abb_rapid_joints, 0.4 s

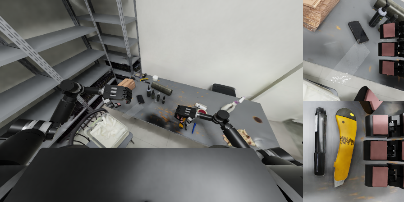R joints 121 -58 -117 -74 -67 -54 102, 475 -292 71, -48 74 -46, 85 26 -46, 10, tips -20 94 158, -30 99 129, -35 119 107, -33 137 81. L joints 31 60 122 76 62 74 77, 548 237 271, -59 -42 -69, -72 66 21, 52, tips -23 -98 157, -27 -151 165, -32 -172 141, -32 -191 113. Torso joints 10. Base. Camera 113 -3 867, 61 -1 -79, 0 -100 1
T_ROB_R: MoveAbsJ [120.8,-57.7,-117.1,-74.2,-66.9,-53.5,102.1], vmax, fine, tool0;
T_ROB_R: g_MoveTo 10.3;
T_ROB_R: Set_thumb [-19.6,94.1,157.7];
T_ROB_R: Set_index [-30.4,98.9,129.4];
T_ROB_R: Set_middle [-35.0,119.3,106.6];
T_ROB_R: Set_ring [-32.9,137.2,81.2];
T_ROB_L: MoveAbsJ [31.1,60.3,122.0,76.0,61.5,73.7,77.3], vmax, fine, tool0;
T_ROB_L: g_MoveTo 52.0;
T_ROB_L: Set_thumb [-23.2,-98.4,157.0];
T_ROB_L: Set_index [-26.7,-151.3,165.3];
T_ROB_L: Set_middle [-32.1,-172.3,140.6];
T_ROB_L: Set_ring [-32.0,-190.6,113.1];
Set_torso [10.0];
Set_base [0.0,0.0,0.0];

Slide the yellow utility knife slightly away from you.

T_ROB_R: MoveAbsJ [119.4,-57.7,-116.5,-66.9,-62.2,-56.3,92.6], vmax, fine, tool0;
T_ROB_R: g_MoveTo 9.6;
T_ROB_R: Set_thumb [-20.2,93.9,157.9];
T_ROB_R: Set_middle [-34.5,119.1,106.4];
T_ROB_R: Set_ring [-32.9,136.4,80.6];
T_ROB_L: g_MoveTo 51.5;
T_ROB_L: Set_thumb [-22.8,-98.6,156.7];
T_ROB_L: Set_index [-27.1,-150.8,164.9];
T_ROB_L: Set_middle [-32.1,-172.2,140.6];
T_ROB_L: Set_ring [-32.3,-190.1,112.8];
